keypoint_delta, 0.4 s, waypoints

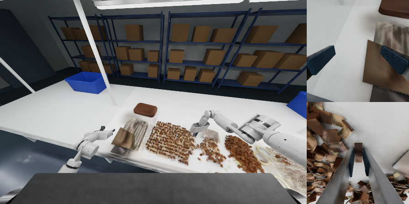R 429 818 473, -1 100 1, 98 0 21, 16. L -415 701 451, -2 69 73, 100 3 0, 94. Base. Camera 830, 0 63 78, 100 0 0

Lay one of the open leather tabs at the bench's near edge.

R502497499513501502494500498 L500500500 B500500500
